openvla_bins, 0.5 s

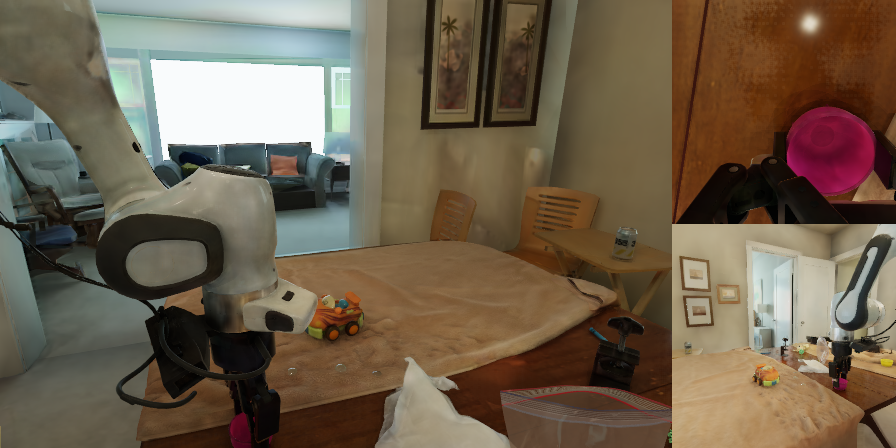R -113 274 490, 0 97 26, -56 -22 80, 59. Camera 420, 0 -96 -27

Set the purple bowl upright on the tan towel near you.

125 127 126 129 127 128 255
